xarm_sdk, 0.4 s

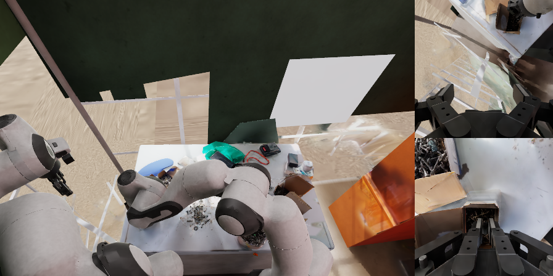R 303 322 81, -3 -1 -100, -83 -55 3, 9. L 300 549 388, 0 0 -100, -77 -64 0, 85. Camera -90 60 1120, 63 -3 -77, -3 -100 2
right.set_servo_cartesian([303.1, 322.4, 81.3, 178.2, 0.5, -56.4])
right.set_gripper_position(92)
left.set_servo_cartesian([299.8, 548.8, 388.3, 179.8, 0.0, -50.4])
left.set_gripper_position(849)

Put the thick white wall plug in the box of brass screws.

right.set_servo_cartesian([307.3, 328.9, 91.7, 179.8, 0.1, -55.9])
right.set_gripper_position(0)
left.set_servo_cartesian([299.7, 548.7, 388.4, 179.8, 0.0, -50.4])
